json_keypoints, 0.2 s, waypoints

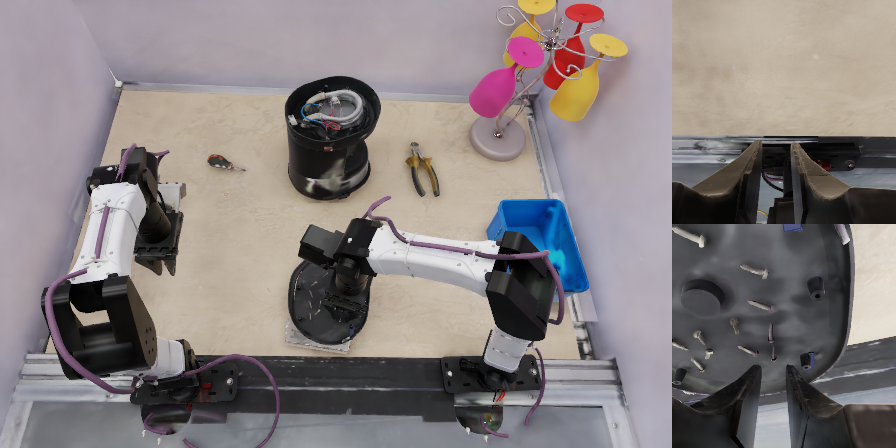R 116 -4 70, 0 0 -100, -35 -94 0, 20. L 202 338 118, -1 0 -100, -2 -100 0, 19. Camera -146 61 956, 46 -6 -88, -4 -100 5
{"right": {"points": [116.2, -3.8, 189.5, 122.9, 14.4, 69.4, 108.8, -22.7, 69.6]}, "left": {"points": [202.8, 338.2, 237.6, 201.8, 318.0, 117.7, 202.4, 357.4, 117.5]}}

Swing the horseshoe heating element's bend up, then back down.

{"right": {"points": [111.7, -5.1, 229.8, 126.9, 10.6, 110.2, 113.0, -26.4, 110.1]}, "left": {"points": [202.9, 338.2, 237.6, 202.0, 317.7, 117.6, 202.7, 357.8, 117.5]}}
